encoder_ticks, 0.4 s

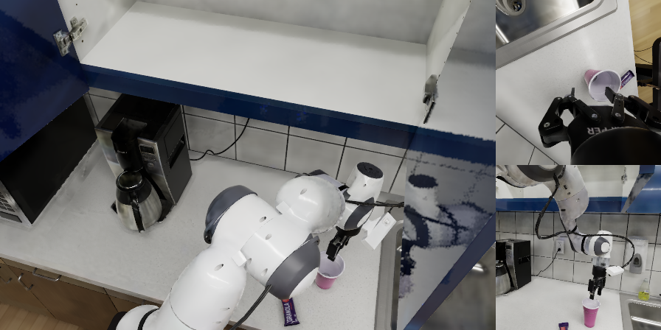R joints -40 31 11 -107 -8 130 -94, 517 -306 133, -13 5 -99, -91 39 14, 75. Camera -174 -223 1270, 63 18 -76, 28 -96 0
1591,2406,2169,830,1954,3531,974,75

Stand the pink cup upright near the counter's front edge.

1590,2402,2169,824,1954,3534,978,76
